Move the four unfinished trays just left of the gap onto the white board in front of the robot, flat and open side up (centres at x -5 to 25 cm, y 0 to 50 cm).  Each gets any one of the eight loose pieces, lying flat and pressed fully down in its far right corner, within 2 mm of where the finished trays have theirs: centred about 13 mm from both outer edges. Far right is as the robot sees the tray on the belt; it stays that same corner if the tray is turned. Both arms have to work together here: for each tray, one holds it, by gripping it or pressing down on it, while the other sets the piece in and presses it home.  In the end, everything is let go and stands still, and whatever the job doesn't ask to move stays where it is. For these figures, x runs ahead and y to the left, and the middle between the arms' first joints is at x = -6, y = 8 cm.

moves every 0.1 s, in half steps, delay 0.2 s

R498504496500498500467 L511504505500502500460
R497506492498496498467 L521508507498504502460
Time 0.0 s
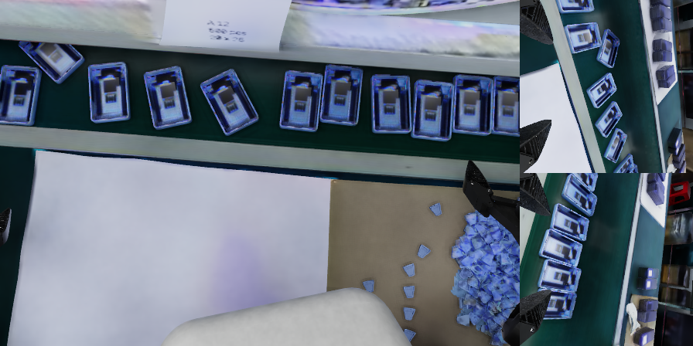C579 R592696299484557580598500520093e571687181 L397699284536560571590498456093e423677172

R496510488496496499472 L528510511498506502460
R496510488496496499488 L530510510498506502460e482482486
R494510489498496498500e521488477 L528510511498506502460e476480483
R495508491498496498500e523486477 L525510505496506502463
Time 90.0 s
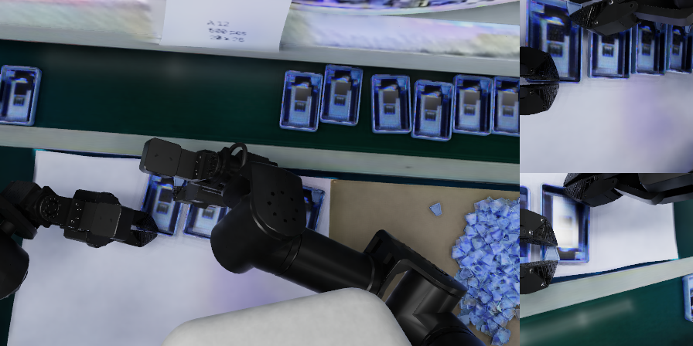C579 R463731291451586511520499598017e553683237 L454734269552585489479500402002e378650206

hold
hold
hold
R500500500500502500514
R500500500500502500507
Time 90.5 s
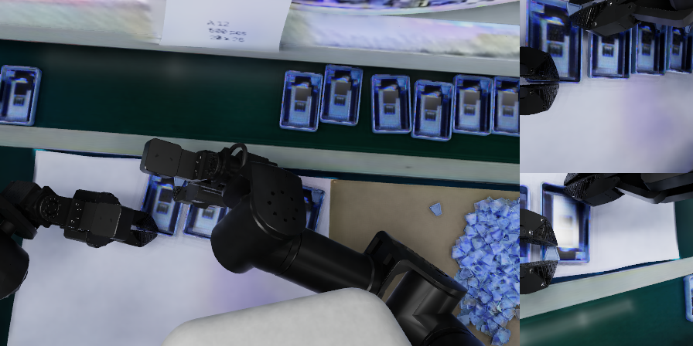C579 R463732291451586511520500598017e553683237 L454734269552585489479500402002e378650206

hold
hold
hold
hold
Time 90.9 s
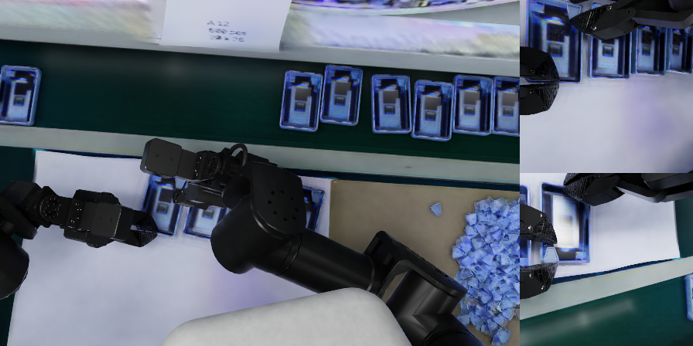C579 R463732291451586511521500598025e553683237 L454734269552585489479500402002e378650206

R502494500
R504490498
R502494500
hold
hold
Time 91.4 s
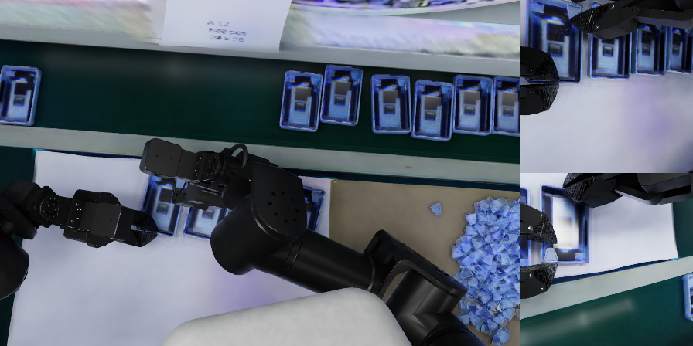C579 R463730291450586511521500598025e553683237 L454734269552585489479500402002e378650206

hold
R502502500500500498475
R502502500500500498475
R502500500500500500483
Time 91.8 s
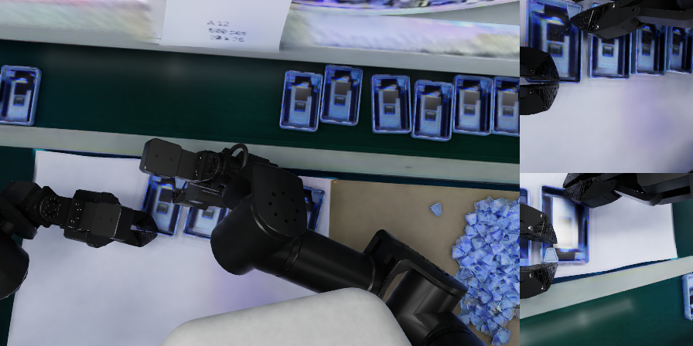C579 R463730291450586511521500598021e553683237 L454734269552585489479500402002e378650206

hold
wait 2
R500504500
R500508500
R500510500
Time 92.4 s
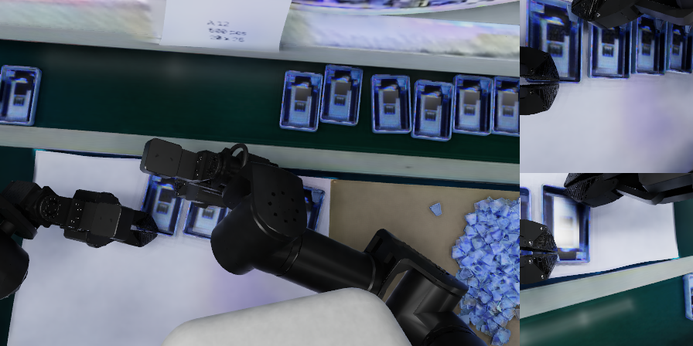C579 R464731291451586511521500598000e553683237 L454734269552585489479500402002e378650206

R502512500
R502512500
R502512500
R502510500
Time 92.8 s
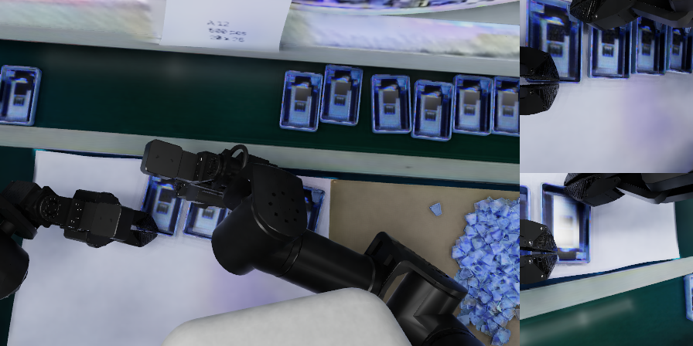C579 R464732291450586511521499598000e553684236 L454734269552585489479500402002e378650206

R502510500
R502510500
R502510500
R502508500e505496507
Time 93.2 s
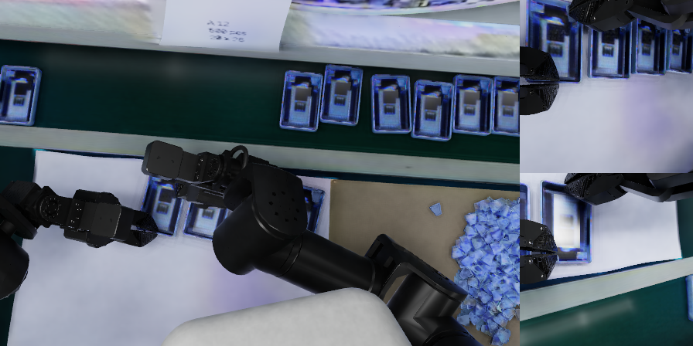C579 R464733291450586511521499598000e553684236 L454734269552585489479500402002e378650206

R502508500e507496509
R500500500
hold
hold
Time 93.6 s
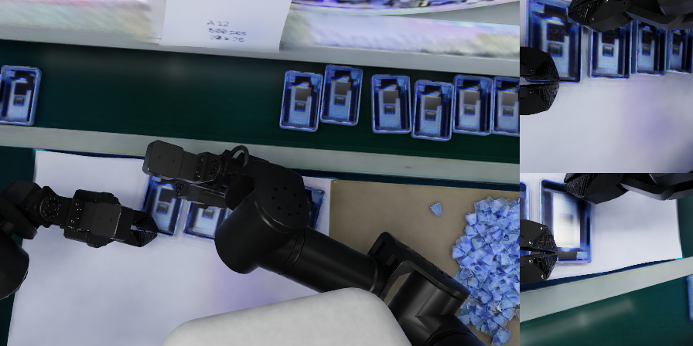C579 R463734291450586511521500598000e554684236 L454734269552585489479500402002e378650206

hold
hold
L500500500500502500514
L500500500500502500510
L500500500500500500509
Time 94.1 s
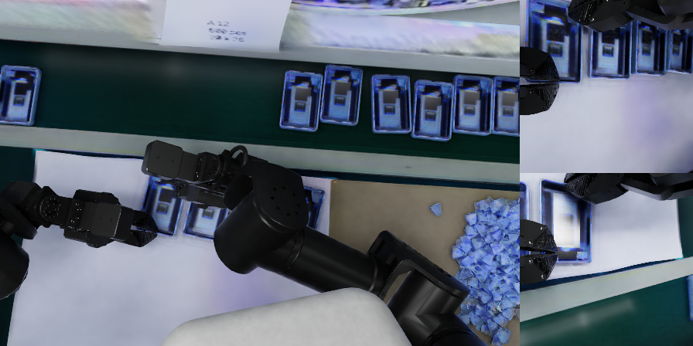C579 R463734291450586511521500598000e554684237 L454734269552585489479500402002e378650206

hold
hold
hold
hold
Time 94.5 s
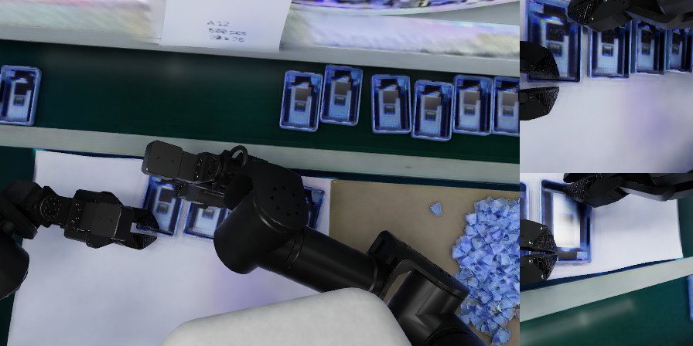C579 R463734291451586511521499598000e554683237 L454735269552585489479500402011e378650206

R500484500 L500482500
R500466500 L500464500
R532448496503494508540 L480450503500502500538
R562440494506490511540 L456448504500502500538
R596442494504490512540 L439444508502500502531
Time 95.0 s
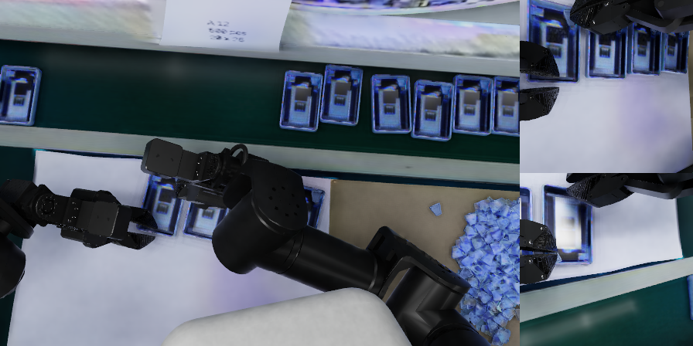C579 R465730290450586510520501598003e556683238 L454730268552585488479500402015e377648205

R595434490504488514540 L437440508502498500513
R602432493504488514540 L437436508
R599434489504488514537 L433438511
R588442493504492512523 L439446512
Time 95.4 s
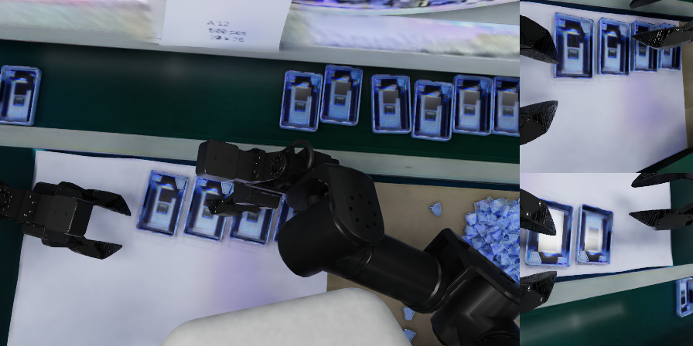C579 R482719288443582506512501599055e575682236 L443719269552585488478499403048e376645199

R578450494503492510511 L447454511
R554462495501494508500 L463468507
R542472499501498506500 L472478506
R518484498 L486488502
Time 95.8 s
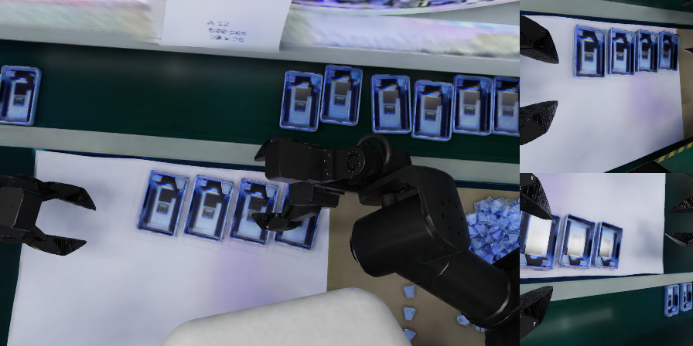C579 R498709285436577503505500600085e591679229 L432708270552585488478500402048e377644194

R508492501 L494496501e496490501
R500496500 Le496490501
R498496500
R500496500
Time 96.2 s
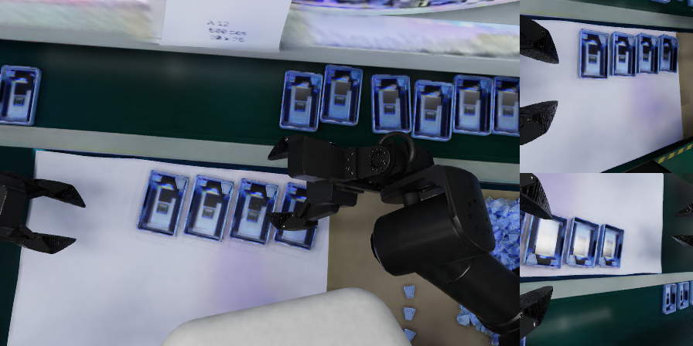C579 R502707285435576502504501600085e595678227 L429706271552585489479500402048e377644193

R500496500
hold
hold
hold
hold
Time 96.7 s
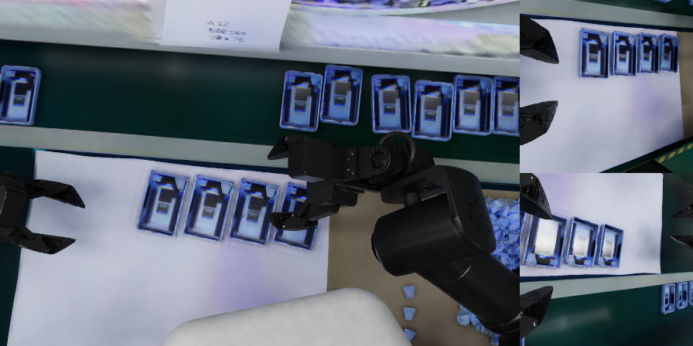C579 R502706285435576502504500600085e595678227 L429706270552585489479500402048e377643193

hold
hold
hold
hold
